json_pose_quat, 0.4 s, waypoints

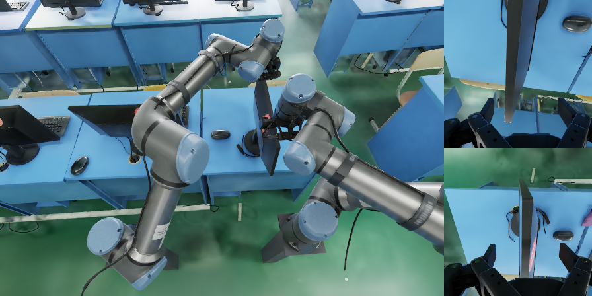R 334 -264 370, 26 -5 -96, 0 100 -5, 87. L 629 -240 372, 37 -3 -93, -10 99 -8, 88. Camera -163 -34 1091, 51 -2 -86, -6 -100 -2
{"right": {"position": [0.334, -0.264, 0.370], "rotation": [0.130, -0.005, 0.991, -0.025], "gripper": 0.087}, "left": {"position": [0.629, -0.240, 0.372], "rotation": [0.189, -0.056, 0.980, -0.028], "gripper": 0.088}}

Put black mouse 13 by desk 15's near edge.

{"right": {"position": [0.330, -0.264, 0.415], "rotation": [0.132, -0.005, 0.991, -0.023], "gripper": 0.088}, "left": {"position": [0.606, -0.144, 0.323], "rotation": [0.161, -0.289, 0.944, -0.010]}}
